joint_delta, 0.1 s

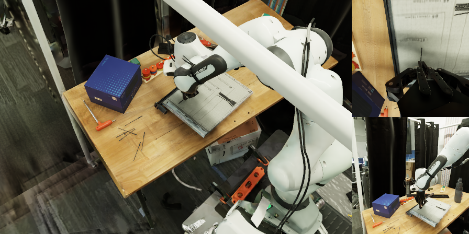R joints -22 22 18 -124 -11 144 -87, 561 -41 72, -1 -2 -100, -100 0 1, 2. Camera -41 552 1234, 40 -36 -84, -67 -74 -1

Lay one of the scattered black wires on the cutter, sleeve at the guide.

R497519510509498510482498
